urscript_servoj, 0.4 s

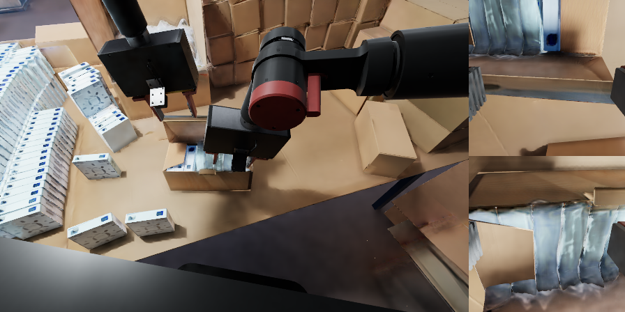R joints 26 110 -12 -74 -70 -65 82, 405 60 132, 17 22 -96, -17 97 19, 70. L joints -71 89 76 -95 -3 -61 -20, 454 191 211, 7 -16 -99, -14 98 -17, 69. Torso joints 430. Base. Head 10 52. Camera 105 9 539, 61 9 -79, 16 -99 1
servoj([0.4605, 1.9120, -0.2160, -1.2981, -1.2194, -1.1300, 1.4348]) # right
rq_move(0) # right
servoj([-1.2377, 1.5512, 1.3275, -1.6564, -0.0507, -1.0657, -0.3448]) # left
rq_move(2) # left
set_torso([0.430])
set_base([0.000, 0.000, 0.0000])
set_head([0.1730, 0.9079])

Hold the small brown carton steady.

servoj([0.4708, 1.9464, -0.2139, -1.2959, -1.2236, -1.1257, 1.4747]) # right
rq_move(1) # right
servoj([-1.1822, 1.5635, 1.3330, -1.5646, -0.0658, -1.1315, -0.3349]) # left
rq_move(0) # left
set_base([0.000, 0.000, -0.0001])
set_head([0.1732, 0.9061])
